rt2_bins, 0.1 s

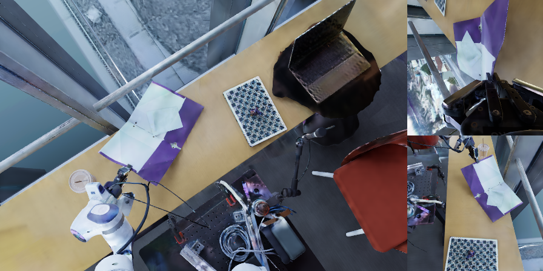R 636 164 145, 40 -65 -65, -30 57 -76, 8. Camera 425 -52 1430, 12 -10 -99, -54 -84 1

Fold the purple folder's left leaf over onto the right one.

0 128 128 128 129 128 128 254
